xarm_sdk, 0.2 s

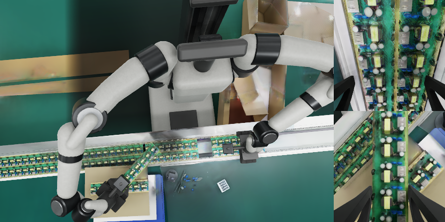R 412 -326 113, -32 35 -88, 73 68 0, 46. L 319 200 6, 1 0 -100, -100 2 -1, 89. Base. Camera 270 -138 919, -16 2 -99, 9 100 0
right.set_servo_cartesian([412.3, -325.5, 113.0, 179.8, -28.2, 133.1])
right.set_gripper_position(432)
left.set_servo_cartesian([318.6, 200.4, 6.2, -179.6, 0.3, -90.9])
left.set_gripper_position(843)
base.move(0.0, 0.0, 0.0)

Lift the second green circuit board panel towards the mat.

right.set_servo_cartesian([412.3, -325.5, 112.9, 180.0, -28.2, 133.0])
right.set_gripper_position(0)
left.set_servo_cartesian([316.3, 200.4, 3.9, -179.8, 0.2, -90.9])
base.move(-0.1, -0.3, 0.0)
